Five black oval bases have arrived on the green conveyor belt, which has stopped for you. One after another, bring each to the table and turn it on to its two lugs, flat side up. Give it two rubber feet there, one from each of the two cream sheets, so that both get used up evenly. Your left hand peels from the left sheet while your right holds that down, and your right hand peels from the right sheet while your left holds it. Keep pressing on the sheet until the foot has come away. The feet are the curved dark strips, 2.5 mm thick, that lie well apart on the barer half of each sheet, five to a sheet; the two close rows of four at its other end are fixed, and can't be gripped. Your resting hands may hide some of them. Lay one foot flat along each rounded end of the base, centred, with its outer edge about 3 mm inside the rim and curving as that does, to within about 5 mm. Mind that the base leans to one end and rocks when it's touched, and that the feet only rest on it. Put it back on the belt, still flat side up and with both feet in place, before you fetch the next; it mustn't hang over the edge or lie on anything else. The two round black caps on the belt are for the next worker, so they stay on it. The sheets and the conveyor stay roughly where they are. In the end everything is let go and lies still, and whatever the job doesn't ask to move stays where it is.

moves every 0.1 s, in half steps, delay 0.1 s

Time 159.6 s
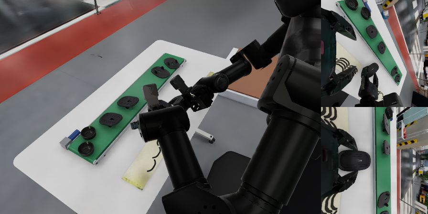C546 R505699436439571536552500586080e613637460 L488675398477573564594501533096e533615283

R488442510488500484490 L503494505516466504500
R483434520489500482490 L505496505514466504500
R471436534492500487490 L507498505517474497500
R464444539493500491490e459476514 L507496507520482489500
R460460550497500495490e466476513 L500496500523486481500
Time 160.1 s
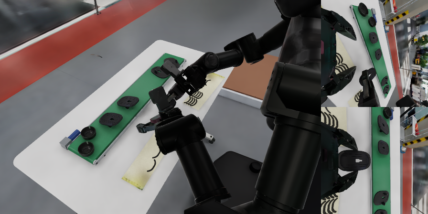C546 R504689438451582529551501586080e606633465 L488674399458565564583498556096e544623281

R455468558 L498496502526490476500
R454482564 L494500499524492475500
R453490568 L494498499521494479500
R463496555 L496498497517496484500
R463496555 L496498499517494484500
